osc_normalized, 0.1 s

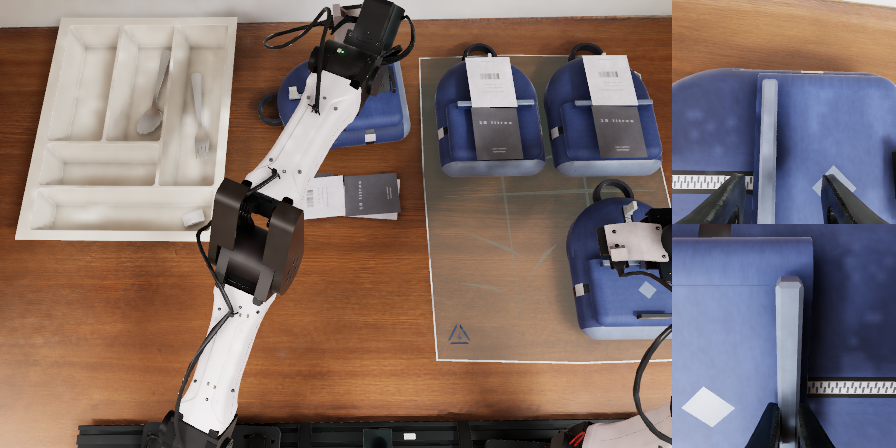R 296 -382 94, 0 -1 -100, 100 6 0, 9. L 591 70 110, 57 8 -82, 18 -98 2, 37. Camera 59 55 896, 32 3 -95, 5 -100 -2

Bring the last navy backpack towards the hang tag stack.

[0.000, 0.000, 0.000, 0.000, 0.000, 0.000, 1.00, -0.002, -0.001, -0.005, 0.000, 0.006, -0.003, 0.20]
